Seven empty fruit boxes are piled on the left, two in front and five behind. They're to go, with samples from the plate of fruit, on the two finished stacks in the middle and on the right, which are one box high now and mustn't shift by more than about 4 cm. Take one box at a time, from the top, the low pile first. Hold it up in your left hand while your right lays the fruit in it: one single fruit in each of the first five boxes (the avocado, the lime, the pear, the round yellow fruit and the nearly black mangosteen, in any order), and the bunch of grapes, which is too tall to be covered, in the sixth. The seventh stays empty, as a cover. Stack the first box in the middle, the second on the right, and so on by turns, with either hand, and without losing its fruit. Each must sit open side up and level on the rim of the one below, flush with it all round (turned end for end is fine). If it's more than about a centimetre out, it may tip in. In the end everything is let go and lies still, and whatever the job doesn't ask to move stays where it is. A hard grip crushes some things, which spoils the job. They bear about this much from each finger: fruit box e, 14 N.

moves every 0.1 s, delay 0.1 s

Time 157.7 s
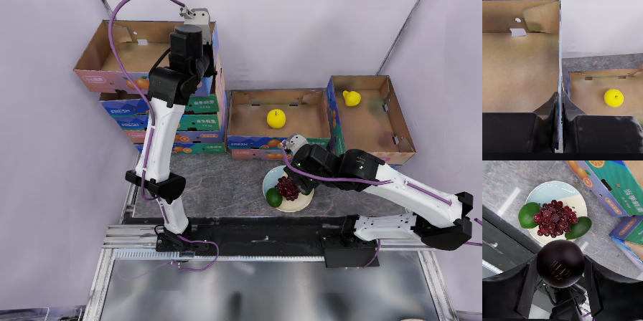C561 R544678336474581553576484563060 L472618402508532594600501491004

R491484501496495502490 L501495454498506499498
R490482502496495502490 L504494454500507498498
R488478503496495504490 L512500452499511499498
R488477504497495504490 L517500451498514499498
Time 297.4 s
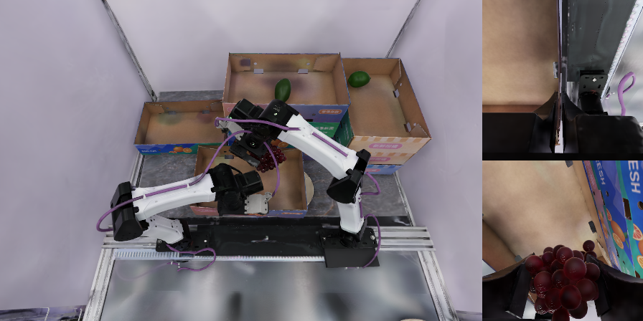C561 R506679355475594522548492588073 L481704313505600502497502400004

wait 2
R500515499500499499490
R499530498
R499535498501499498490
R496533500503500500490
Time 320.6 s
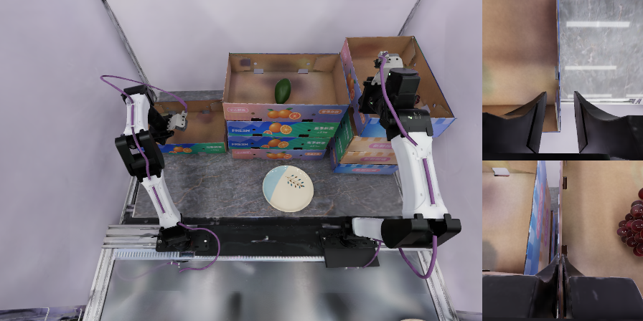C561 R593650389502546589600501497004 L414708393525597500501500400036

R500503499
R500502498
hold
hold
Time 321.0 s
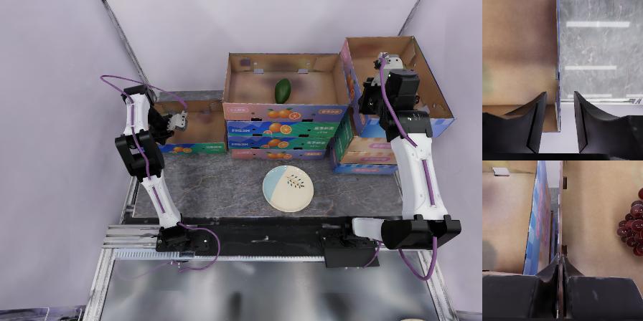C561 R593650389502546589600501497004 L414708393525597500501500400036

hold
hold
hold
R500501500500500500527
R500500500500500500527
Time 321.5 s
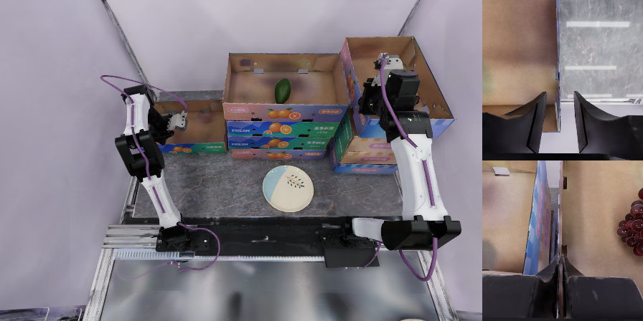C561 R593650389501545589600501498005 L414708393525597500501500400036

R500497499499501501523
R500501496495501502500
R500491493494501502500
R500479490493501502500
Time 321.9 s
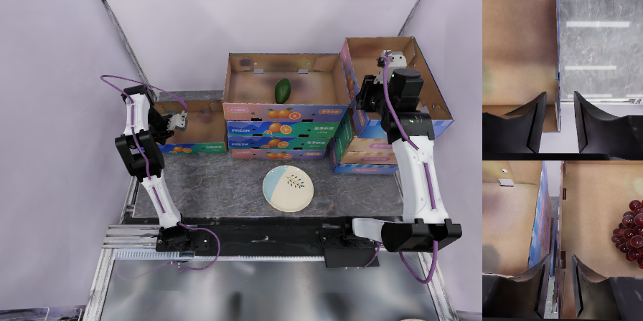C561 R593645389502540592600500498030 L414708393525597500501500400036

R494478484491500502500
R489486479488498502500
R478508471483497501500
R470524466480497501500
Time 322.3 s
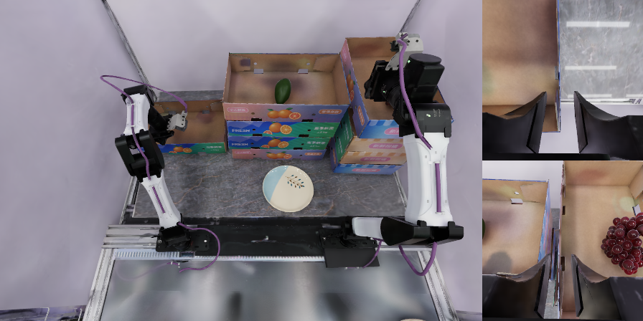C561 R593630386501535594600500499030 L414708393525597500501500400036

R464538464479498501500
R466541462480500501500
R476536465483503501500
R479540466484505501500
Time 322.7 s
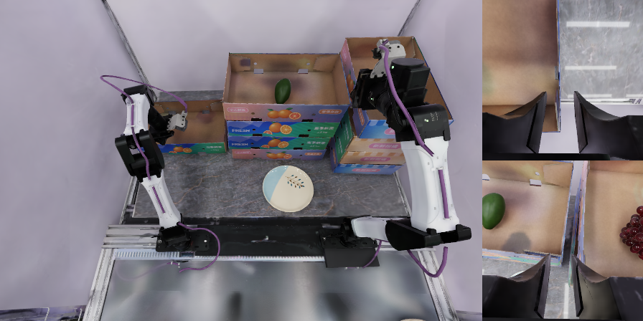C561 R580633378494543590600500507030 L414708393525597500501500400036

R480545469485506500500
R477549469485506500500
R477549469486507499494
R479546471489509499494
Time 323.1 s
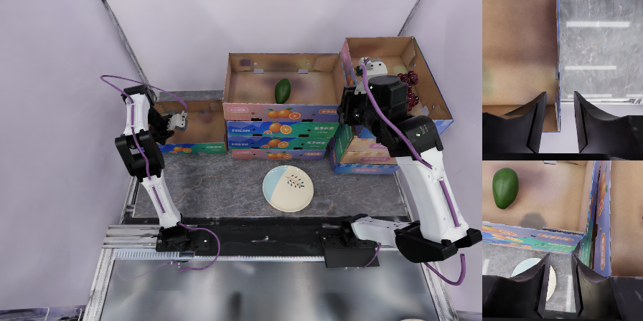C561 R572639370492548588600501509030 L414708393525597500501500400036

R481547471490510499500
R482546472491510498500
R483543473492510498500
R483541473493509497500
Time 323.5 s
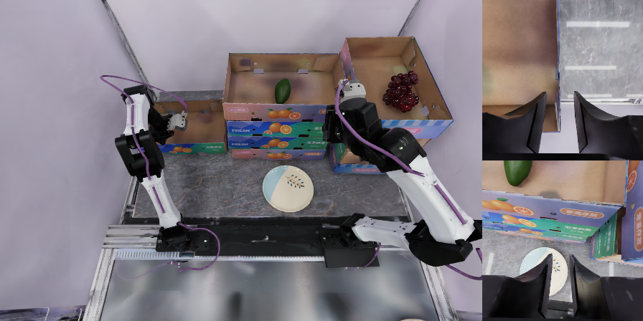C561 R560650361490552585600503509024 L414708393525597500501500400036

R485543473494510496500
R487544473495511495500
R488545474497512495500
R498535483497512494500
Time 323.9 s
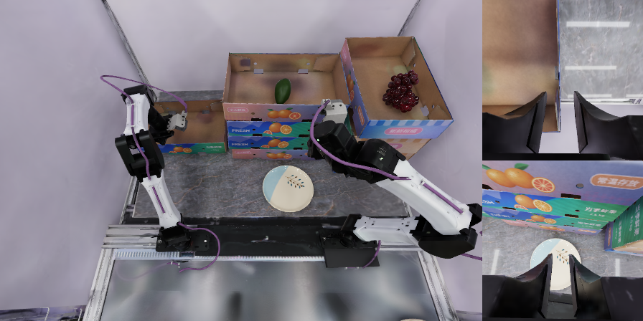C561 R550659353489553584599506509024 L414708393525597500501500400036

R498536484498511493500
R497535483500511493500
R491541477500509492500
R488544475500509491500
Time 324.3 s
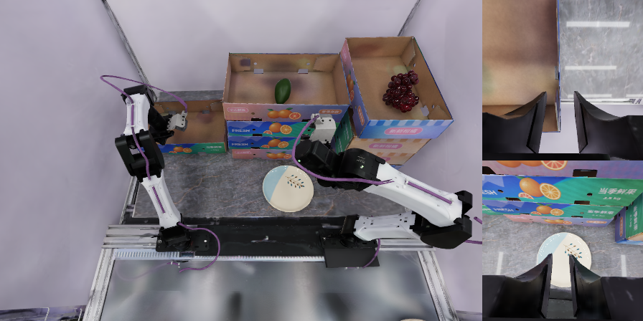C561 R544667348491554584600509505024 L414708393525597500501500400036

R492541479501510491500
R497536482503510491500
R504527487504509491500
R507522490504508491500
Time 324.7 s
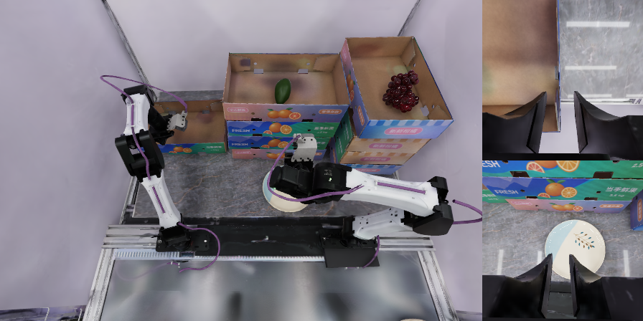C561 R535678341494555583600509502024 L414708393525597500501500400036

R510518492505507490500
R510517493505506489500
R511516493505505488500
R513514495504504488500
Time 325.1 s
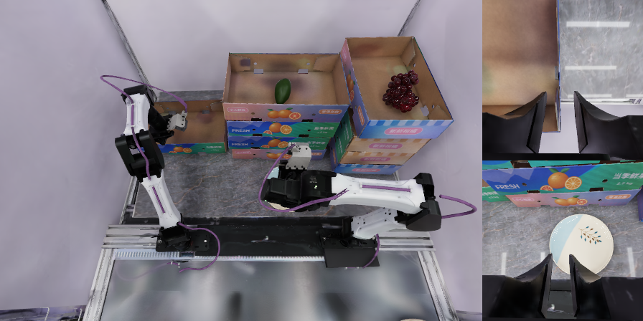C561 R531682338496555584599511498024 L414708393525597500501500400036

R514512496505503488500
R515511496505503488500
R514511496505503487500
R514512496505503486500
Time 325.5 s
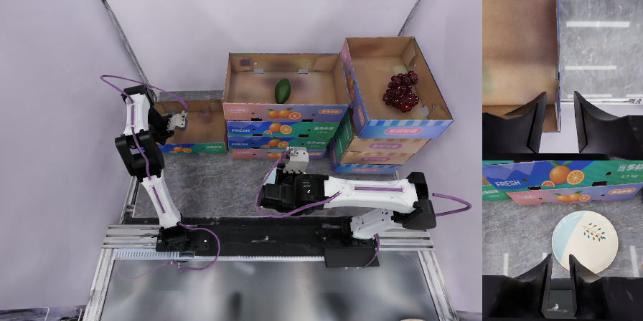C561 R529684336496554584599513496024 L414708393525597500501500400036

R516509498505502486500
R518505500505502487500
R519502501505501487500
R519502501505501487500
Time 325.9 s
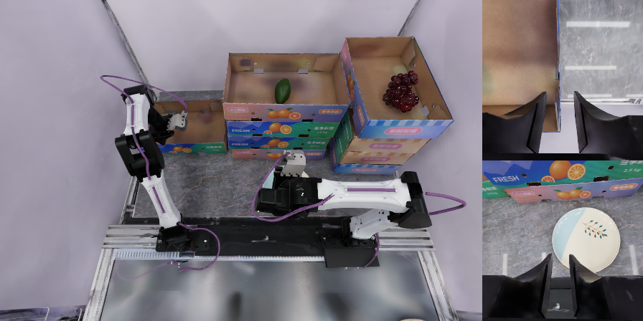C561 R528687335498555584599512495024 L414708393525597500501500400036

R519502501505501487500
R519502501505501487500
R519503501504501487500
R517503501503501488500
